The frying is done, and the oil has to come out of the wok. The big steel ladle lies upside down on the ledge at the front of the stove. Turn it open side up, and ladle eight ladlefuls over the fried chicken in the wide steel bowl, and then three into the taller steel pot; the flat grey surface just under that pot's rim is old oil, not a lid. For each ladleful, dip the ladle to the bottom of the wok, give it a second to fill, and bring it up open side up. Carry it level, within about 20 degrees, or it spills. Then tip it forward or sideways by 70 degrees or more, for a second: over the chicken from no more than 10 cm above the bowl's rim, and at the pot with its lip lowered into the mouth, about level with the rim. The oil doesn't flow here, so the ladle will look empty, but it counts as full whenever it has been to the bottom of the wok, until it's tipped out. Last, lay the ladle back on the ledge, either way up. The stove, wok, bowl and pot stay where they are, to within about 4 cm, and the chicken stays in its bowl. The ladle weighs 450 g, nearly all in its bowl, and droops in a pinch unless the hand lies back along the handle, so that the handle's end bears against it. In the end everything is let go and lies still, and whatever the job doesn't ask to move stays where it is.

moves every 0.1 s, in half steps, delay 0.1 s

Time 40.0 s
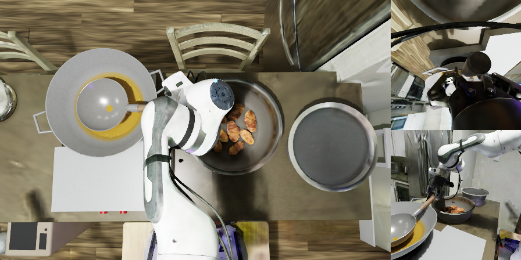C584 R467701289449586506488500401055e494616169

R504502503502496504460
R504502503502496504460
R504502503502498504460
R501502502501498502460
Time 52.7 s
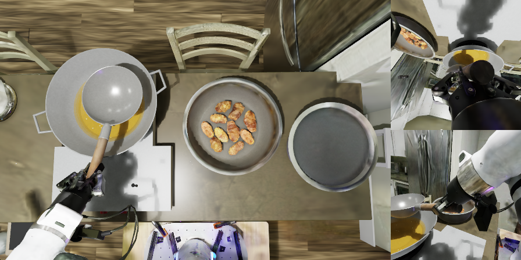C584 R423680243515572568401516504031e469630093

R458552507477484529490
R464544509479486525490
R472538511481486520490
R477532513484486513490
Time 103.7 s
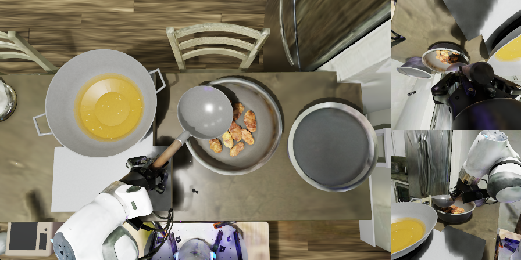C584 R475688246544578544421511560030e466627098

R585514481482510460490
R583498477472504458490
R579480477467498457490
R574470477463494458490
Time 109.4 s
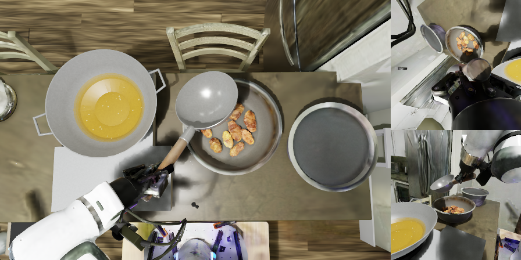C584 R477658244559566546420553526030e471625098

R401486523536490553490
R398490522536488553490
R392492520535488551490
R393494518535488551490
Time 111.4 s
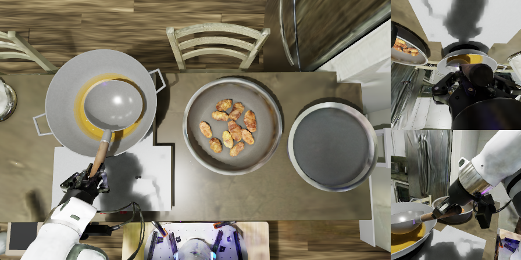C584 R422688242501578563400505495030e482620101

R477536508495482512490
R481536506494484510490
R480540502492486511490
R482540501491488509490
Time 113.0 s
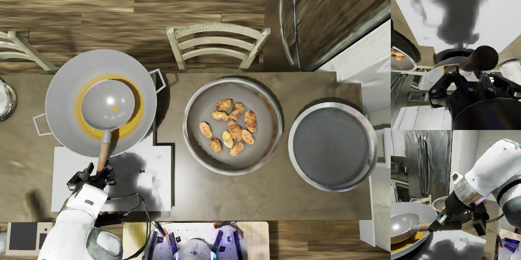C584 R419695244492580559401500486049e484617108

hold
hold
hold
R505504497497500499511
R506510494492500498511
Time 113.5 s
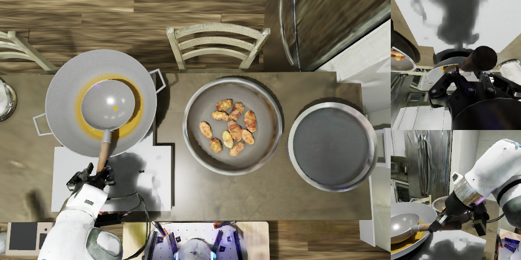C584 R419695243491581559401499486055e485616108

R508516493489500497509
R509520491486502496509
R508524489486502496509
R506524490485502497507
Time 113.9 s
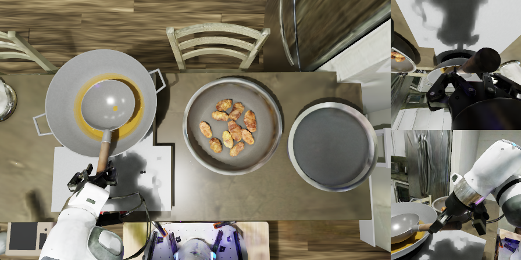C584 R420698243492582556401499486069e485616109

R504522491486500496500
R502516492489500497500
R502510495491500496500
R502506495492502498500
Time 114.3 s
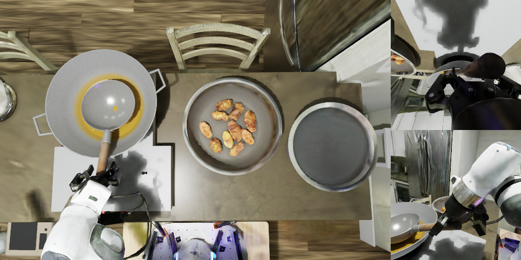C584 R421700242492584554401499486069e485616110

R502502495494502497500
R500502496494502497500
R500502496494502497500
hold
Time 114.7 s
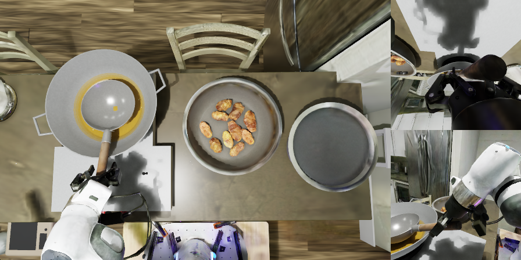C584 R421700242493585552401500486069e485615111

R497498499
hold
hold
hold
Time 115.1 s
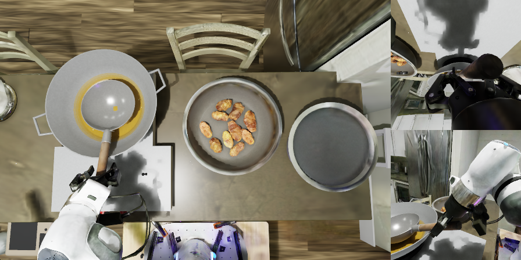C584 R421700242493586551401500486069e485615111

hold
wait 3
R500498500501504497500
R499498498499506494500
R499498498499508494493
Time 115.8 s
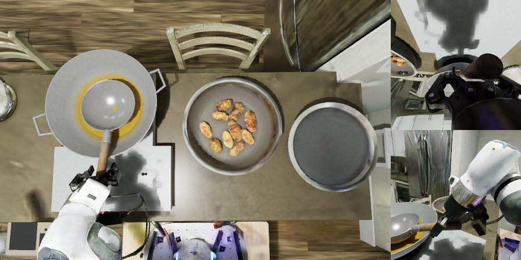C584 R421700241494586550401501487068e485615111

R498498501501508493493
R502498504501506493487
R504500507502506495493
R505500509502504495460
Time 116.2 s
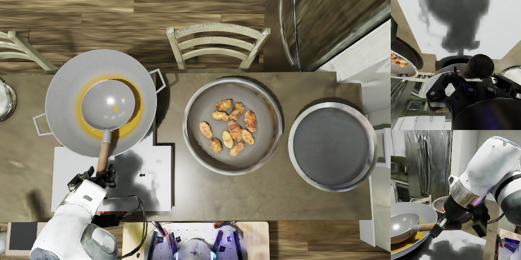C584 R420700240496587549401502489055e484615111

R505500509503504496460
R503502505503502496460
R501502502501502497460
R500500500500500500469
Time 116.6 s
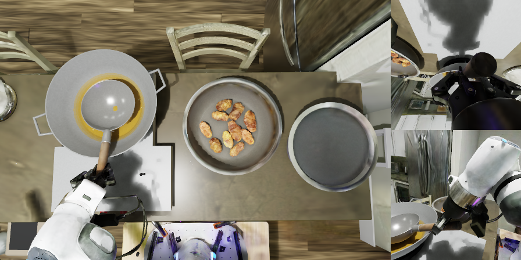C584 R420700241499587550401504491031e483615111

R500500500500500500470
R500500500500500500470
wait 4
R501476502503504501490
R499452503504506503490
R501410506509516504490
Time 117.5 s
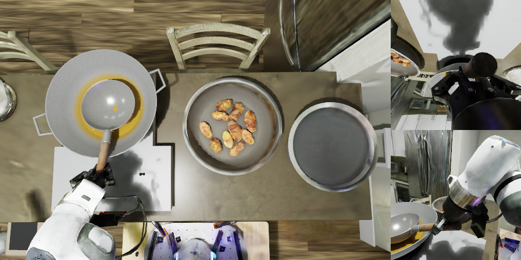C584 R420699241499587550400504492031e483616111

R505372509514522504490
R524354514520530503490
R541346521524532503490
R559358525526532502490
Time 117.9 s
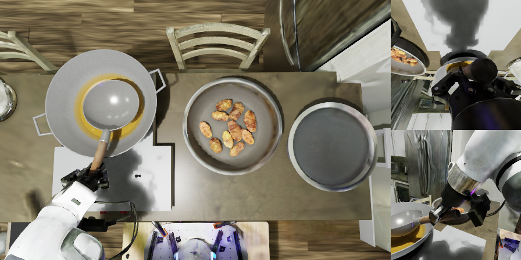C584 R422685243504585552400502505031e482617108

R571378525527532499490
R579400523524530498490
R585414522522530499490
R591424521518528499490
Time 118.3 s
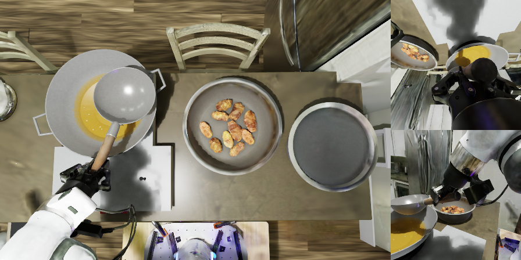C584 R434672247515581557403501524031e478620103

R595430519515528499490
R593434515512526498490
R593446511512526498490
R595460507512528498490
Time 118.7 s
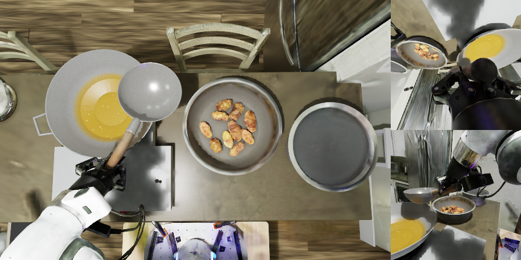C584 R446669250523580555407501537031e476622102

R594468505511528496490
R594486501511528496490
R594500496511528496490
R592508493511526496490
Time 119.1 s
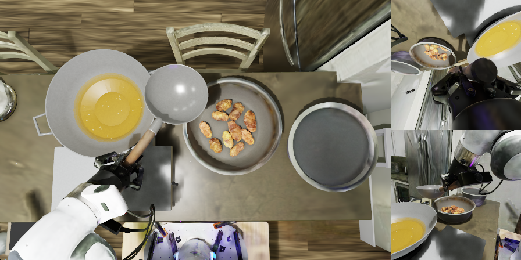C584 R459670251531580551414501551031e473622102

R584522490511528499490
R577534490513528502490
R567538493514526501490
R560544497517524506490
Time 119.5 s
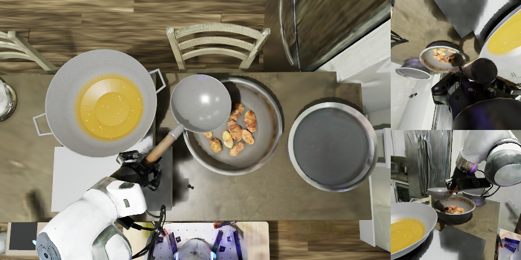C584 R471678249538581544424500565031e471623102

R553546501519522510490
R556524499520520523490
R560502492519516535490
R564466488519510547490
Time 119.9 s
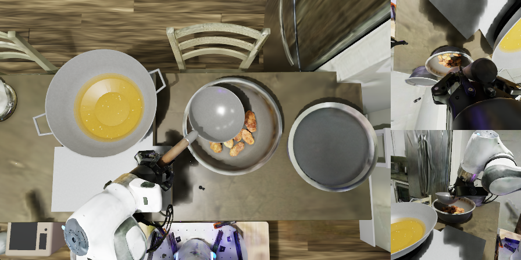C584 R479687248536584540434493575031e471623102

R565442485519502551490
R558428482518496554490
R552426478518492554490
R547426478516490555490
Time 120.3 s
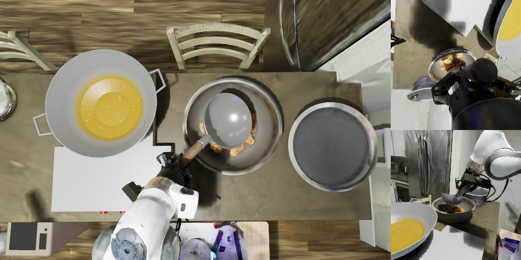C584 R492681247516589542444473578031e477623099

R545428478515490556490
R542430481515490556490
R541426487513490557490
R541424491513490557490
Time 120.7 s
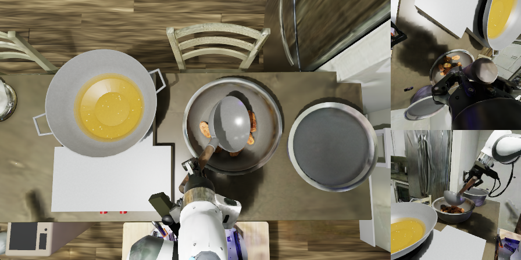C584 R502674243491589544454457578031e485623096

R542424497516490558490
R546428504516490558490
R544436510515490556490
R529446516514490542490
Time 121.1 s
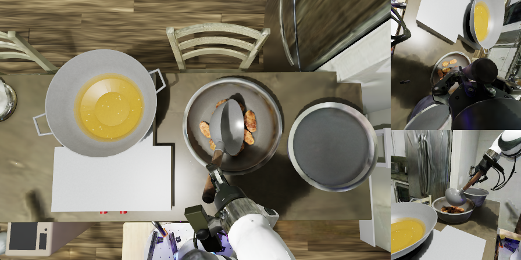C584 R512668239468583546468445577031e491622096

R524452519513492536490
R518456520512492534490
R515456519513492532490
R514458517514492529490
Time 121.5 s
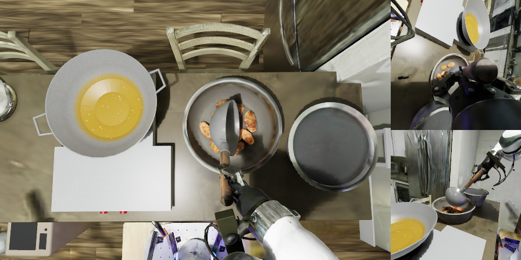C584 R518665239455576546477440577031e496620099

R508460518513492525490
R505460518514492522490
R503462519514494522490
R503462519514494522490
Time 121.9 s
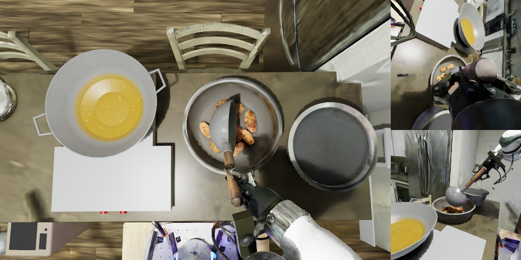C584 R521664239448572547483438577031e499619101

R504462516514494522490
R502462517515494519490
R498464517515494515490
R494466517514494513490
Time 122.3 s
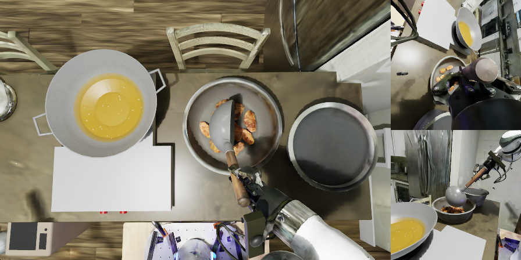C584 R523664239445569547486437576031e501618103

R489466517515494510490
R486466517515494510490
R486466517515494510490
R486466517515494510490
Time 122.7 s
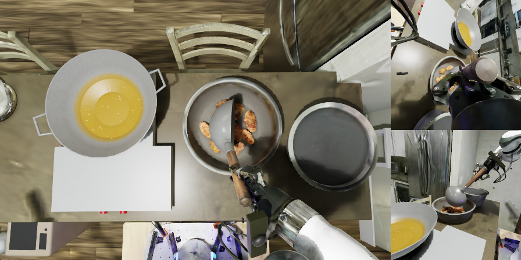C584 R523662240443567548487435575031e502618103

R489472513513494507490
R495482507509496504490
R497492504
hold
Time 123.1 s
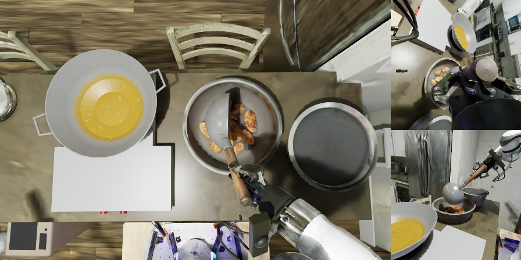C584 R522660241440563549487432572031e503618103

hold
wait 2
R485498506500498496490
R470494512500496491490
R446488523499492482490
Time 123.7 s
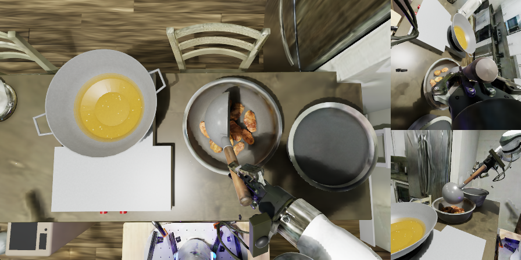C584 R521659242440563549486431571031e503618103

R429482532502490474490
R424480537501492470490
R428476535502494467490
R434474529501494465490
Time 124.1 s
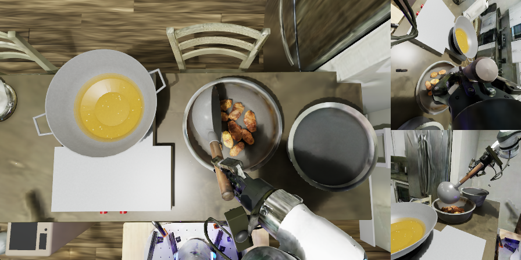C584 R508656246443569545472433568031e501617104

R438466525503494464490
R442458523505494463490
R442456523507492462490
R441454521508492461490
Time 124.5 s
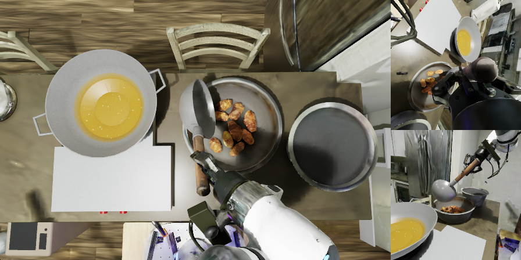C584 R496650249450576541456437564031e499617105

R438464520510492460490
R436472521512492459490
R434486520514492458490
R431494520515492460490
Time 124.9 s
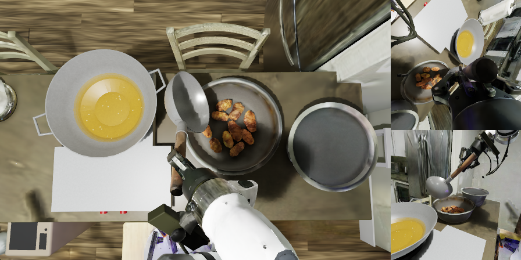C584 R483645250460582540440443556031e497617105

R430502518516490459490
R427506517519490460490
R433506514520492462490
R433514512521492463490
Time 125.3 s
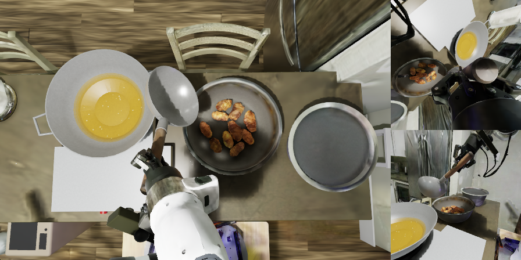C584 R467646251470586542425452545031e494617105

R434522509523492462490
R440526508524492464490
R441536505525492463490
R444542501526492465490
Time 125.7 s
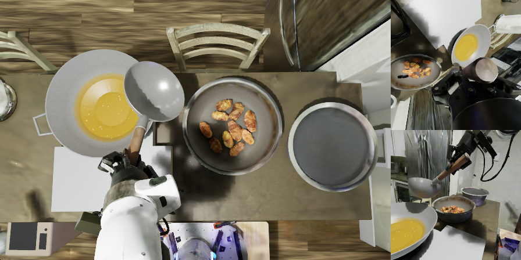C584 R455649251478586546416459536031e492617104

R448544501527492467490
R452550499527492467490
R456554499528492468490
R461556499529494470490e487516473
